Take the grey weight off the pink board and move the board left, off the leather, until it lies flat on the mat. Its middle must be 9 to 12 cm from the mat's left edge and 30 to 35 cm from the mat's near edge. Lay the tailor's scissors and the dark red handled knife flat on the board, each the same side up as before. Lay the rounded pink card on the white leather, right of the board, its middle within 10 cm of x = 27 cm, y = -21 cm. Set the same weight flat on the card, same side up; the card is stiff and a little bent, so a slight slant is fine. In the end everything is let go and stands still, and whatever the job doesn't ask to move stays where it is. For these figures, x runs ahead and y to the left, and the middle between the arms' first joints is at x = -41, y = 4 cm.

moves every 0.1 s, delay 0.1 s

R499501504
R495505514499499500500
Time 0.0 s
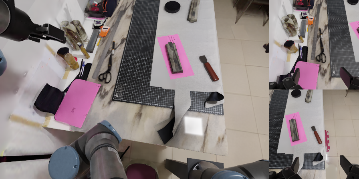C565 R594581314504586551599503488088 L427584335505588547599501488088

R489510531497498500500
R481519551495497500500
R472529571493495500500
R464542589491494500500
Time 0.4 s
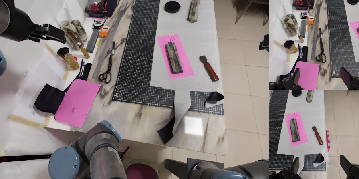C565 R591584322503587549599502490088 L427584335505588547599501488088

R456557603490493500500
R464549583492495500500
R459562589491494500500
R454576593490494499500
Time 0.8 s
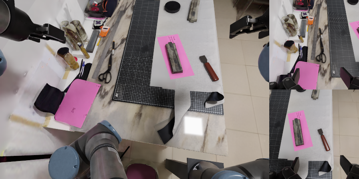C565 R582594341501590543600501494088 L427584335505588547599501488088

R462563574492495499500
R456580580491494499500
R452595581491494499500
R461579564492495500500
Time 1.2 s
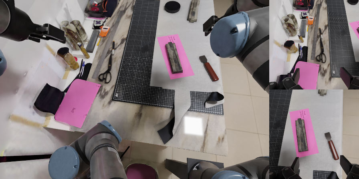C565 R571613363500594535600500499088 L427584335505588547599501488088

R458594565492494500500
R456605562491494500500
R465585548493495500500
R464595546492495500500
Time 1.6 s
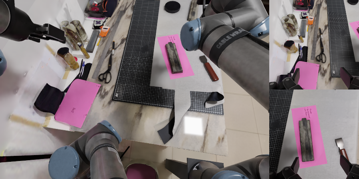C565 R561636378499596528600500504088 L427584335505588547599501488088

R465596540492495499500
R466597536493495499500
R470590529493496499500
R476571521495497500500
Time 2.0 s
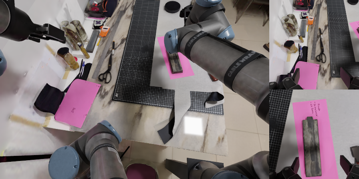C565 R554655387499597523600500507088 L427584335505588547599501488088

R484548513497498500500
R490528508
R494515504
R497507503
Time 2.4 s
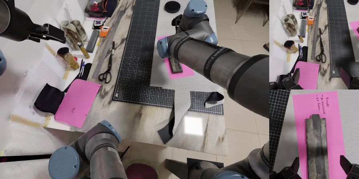C565 R550669390498598519600500509088 L427584335505588547599501488088

R498503502
R499501501
hold
hold
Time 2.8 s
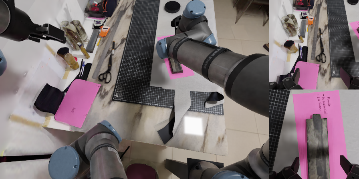C565 R549670391498598519600500509088 L427584335505588547599501488088

hold
R500506500497500500500 L500500500500500500482
R500512499493500499500 L500500500500500500482
R500518497490500499500 L500500500500500500482
R501518497490500499500
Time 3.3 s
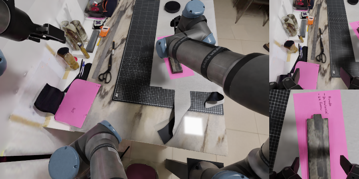C565 R549672391499599516600500509088 L427584335505588547599501488078

R502520497489500499500 L500500500500500500492
R502521496488500499500
R502523496488500499500
R502520496489500499500
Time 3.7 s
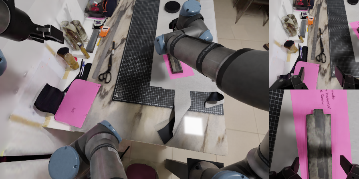C565 R549677390499600507600500510088 L427584335505588547599501488069

R502521497492500499500
R502521498495500499500
R502519499497500500500
R502517499
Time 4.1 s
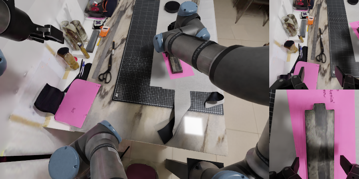C565 R549682390500600501600500510088 L427584335505588547599501488069

R502512500
R502508500
R502505499500501500460
R502503499500501500460
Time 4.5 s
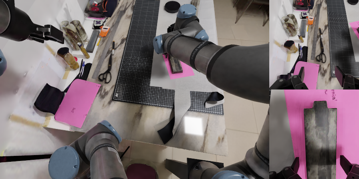C565 R549684390500600500599500510088 L427584335505588547599501488069

R502502498500501500460
R502501498
R502501499499500499460
R502499499499500500460
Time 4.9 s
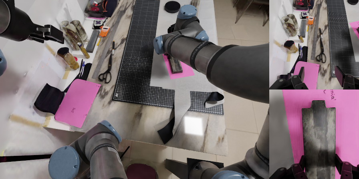C565 R549685390500600501600500509065 L427584335505588547599501488069

R502499499499500500460
R502499499499500500460
hold
hold
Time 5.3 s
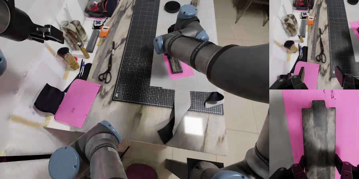C565 R550685389500600500600500509065 L427584335505588547599501488069

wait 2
R500498500
R500497500
R500493500
R500489500
R500483500
R500478501
R499474503
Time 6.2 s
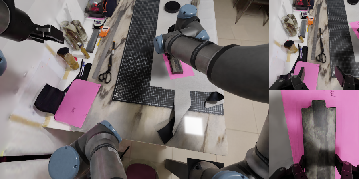C565 R550684388500600498600500509065 L427584335505588547599501488069

R499474504
R499475504
R499477504
R499477504
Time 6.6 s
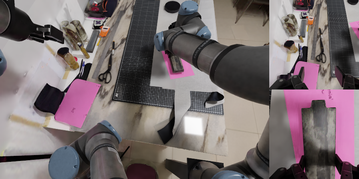C565 R550680389500600498600500509065 L427584335505588547599501488069

R499478503
R499479503
R499480503
R499481503
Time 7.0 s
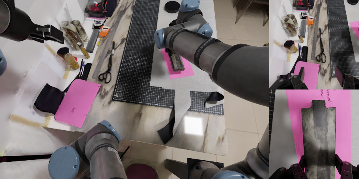C565 R550676389500600498600500509065 L427584335505588547599501488069

R499482503
R499483503
R499485503
R499485503
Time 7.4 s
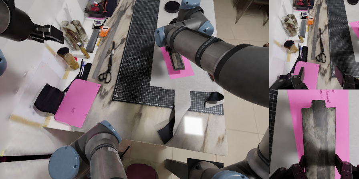C565 R550674389500600498600500509065 L427584335505588547599501488069

R499486503
R499486503
R499487504
R499487504
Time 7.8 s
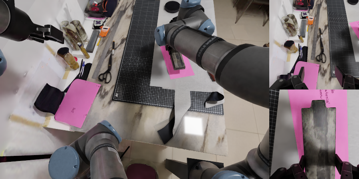C565 R550672389500600498600500509065 L427584335505588547599501488069

R499488503
R499488503
R499488503
R499488503
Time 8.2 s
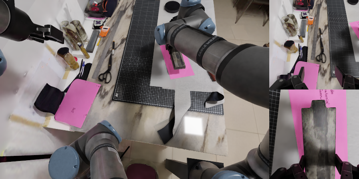C565 R550671389500600498600500509065 L427584335505588547599501488069

R499488503
R499488503
R499488503
R499488503
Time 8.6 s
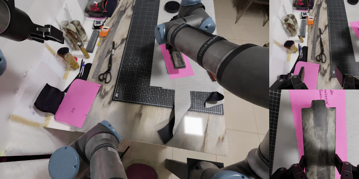C565 R550670389500600498600500509065 L427584335505588547599501488069

R499489503
R499490503
R499491503
R499491503
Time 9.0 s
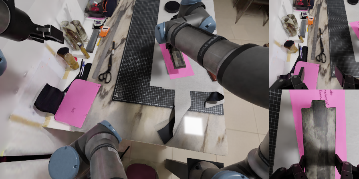C565 R550670389500600498600500509065 L427584335505588547599501488069

R499492503
R500494502
R500496501
hold
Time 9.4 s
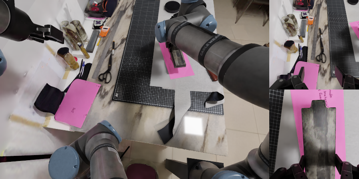C565 R550667389500600500600500509065 L427584335505588547599501488069

hold
hold
R500500496
R499493486
R498483469500502500490
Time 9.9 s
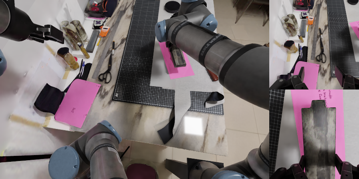C565 R550667389500600500600500509065 L427584335505588547599501488069

R497473447500503500490
R497464425500505500490
R499459404500506500490
R503459385500507499490
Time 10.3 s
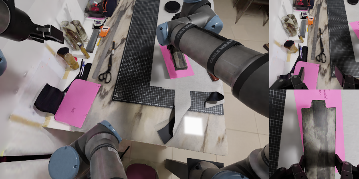C565 R549659376500600500600500507065 L427584335505588547599501488069

R509463369499507499490
R509475395499506499490
R514484388499506500490
R519494383499507500490
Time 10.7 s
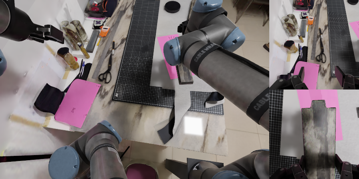C565 R551650349500600500600500501065 L427584335505588547599501488069

R525504371500508500490
R521507396500506500490
R524517395500506500490
R527526398499506500490
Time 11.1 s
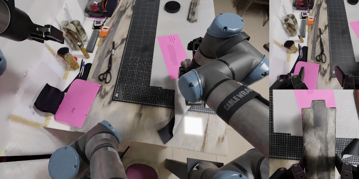C565 R556649321500600501600500495065 L427584335505588547599501488069

R530535397499507500490
R532542401499507500490
R530545412499506500490
R525542429499505500490
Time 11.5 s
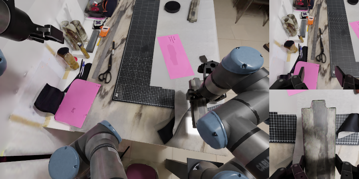C565 R564657298500600501599500490066 L427584335505588547599501488069

R519534448499504500490
R512524467
R507516481
R503509489
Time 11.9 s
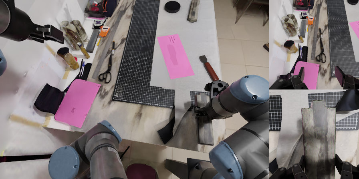C565 R568664286500600501599500487066 L427584335505588547599501488069

R502506494
R501504496
R500503497
R500503498
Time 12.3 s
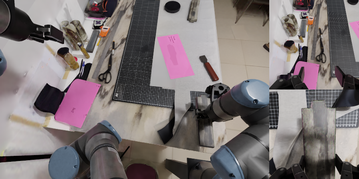C565 R569665285500600500599500486066 L427584335505588547599501488069

hold
hold
hold
hold
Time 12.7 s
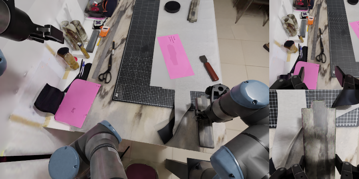C565 R569666285500600500599500486066 L427584335505588547599501488069

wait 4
L500499502500499499500
L501498505499498498500
L502497508498496497500
L503496512497495495500
L504495516496493494500
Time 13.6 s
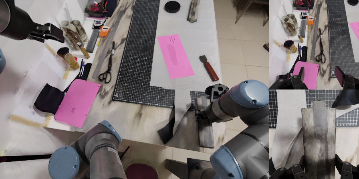C565 R568666285500600500599500486066 L427584336506588547599499489069

L505494520496491493500
L506494524495489491500
L508494528494487490500
L510494533493486490500
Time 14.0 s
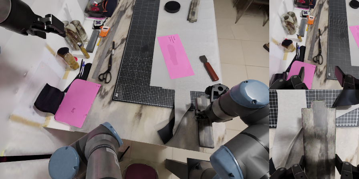C565 R568666285500600500599500486066 L428583340508589544600493496069

L513495538492485489500
L516497542491483489500
L520499546490482489500
L524502550489480489500
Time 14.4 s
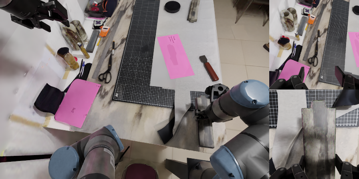C565 R568665285500600500599500486066 L431582349511591540598484509069

L528505553488479489500
L533508557487478490500
L539512559487477490500
L545516561487476491500
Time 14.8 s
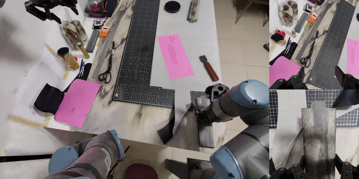C565 R568665285500600500599500486066 L437583361514593533593477528069

L552521562486475492500
L559526563486475493500
L565531563486474494500
L572536562486473495500
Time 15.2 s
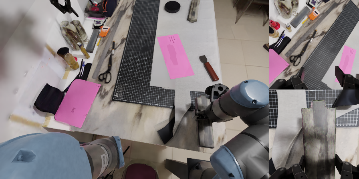C565 R568665285500600500599500486066 L449587376515596525583474549069

L579541560486473496500
L585546556487472497500
L591551552487472499500
L597555547488472500500
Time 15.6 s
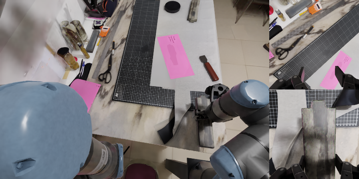C565 R568665285500600500599500486066 L469598392514598516567479571069

L601560541488472501500
L605564535489473502500
L608567528490473503500
L583553519493480503500
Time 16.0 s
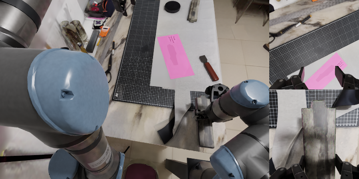C565 R568665285500600500599500486066 L493612402510599509549487586069

L584555514493480503500
L585558508494480504500
L593564504494478505500
L599570499494477505500
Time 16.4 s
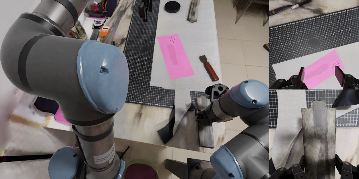C565 R568665285500600500599500486066 L514625406506600504534494594069

L601573493495477506500
L599574488496478506500
L595573482497478506500
L590572478498480506500
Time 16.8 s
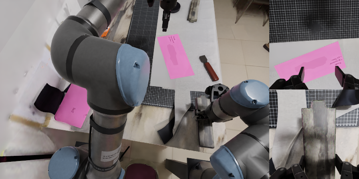C565 R568665285500600500599500486066 L535640405502600501518499598069

L585569476499481506500
L578565474499482506500
L571561473499484506500
L564556473500485505500
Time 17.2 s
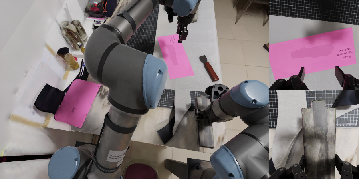C565 R568665285500600500599500486066 L558659399496600499500501600069

L555551473500487505500
L547544475500489504500
L539537478500491503500
L530530482500493503500
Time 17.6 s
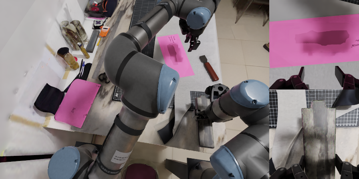C565 R568665285500600500599500486066 L570669393493600499490501600069

L521522487500495502500
L513514492500496501500
L508509495
L504505498
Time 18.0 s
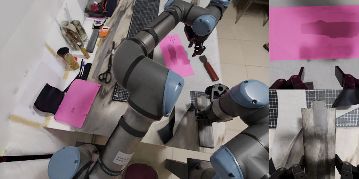C565 R568665285500600500599500486066 L575675390492600498485501599069

L502503499
L501502500
hold
hold
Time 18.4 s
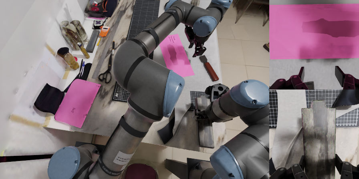C565 R568665285500600500599500486066 L576676389492600498484500599069

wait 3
L501503501500500499500
L504510502501500494500
L507518504502500487500
L509525504502500481500
L509525503503500476500
L508523500504501476500
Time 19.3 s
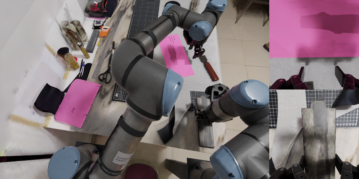C565 R568665285500600500599500486066 L578680390500600499484501599069

L505517499503501479500
L502510498503501486500
L501504499502501491500
L500501499501500495500
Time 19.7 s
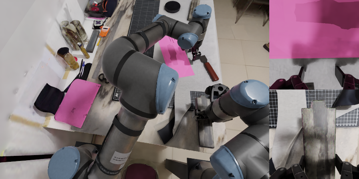C565 R568665285500600500599500486066 L580685390518598502485501599069

hold
hold
L499498501
L499498501
